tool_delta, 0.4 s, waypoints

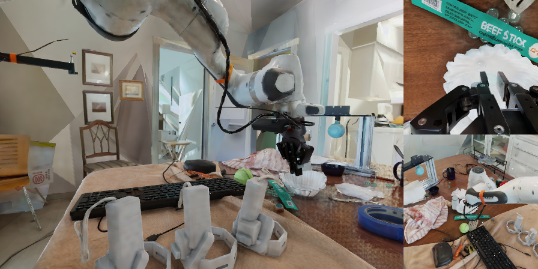R 298 149 620, 19 98 6, -28 -1 96, 18. Camera 228, 0 7 100, 100 -3 0

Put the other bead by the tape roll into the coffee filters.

R491516528500497497482
